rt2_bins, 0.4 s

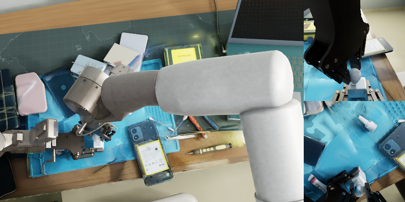R 377 44 76, -5 10 -99, -71 -70 -3, 21. L 368 53 29, -17 -92 -36, -98 18 0, 33. Camera 136 -36 969, 31 -8 -95, -25 -97 0

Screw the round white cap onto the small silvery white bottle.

0 129 128 124 128 128 128 221 128 128 128 128 128 128 167
